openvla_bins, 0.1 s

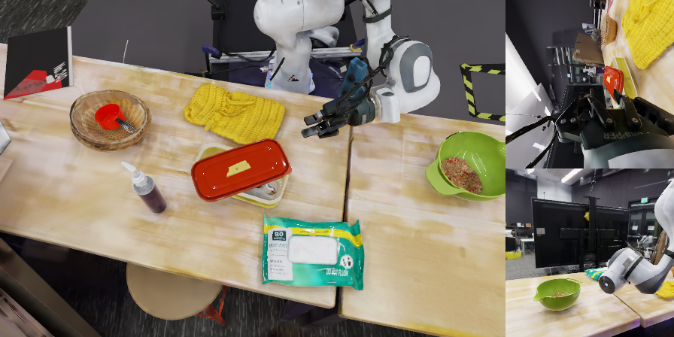R 133 -101 816, -94 31 -15, 1 45 89, 50. Camera 821, 0 -46 -89

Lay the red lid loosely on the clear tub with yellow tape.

done
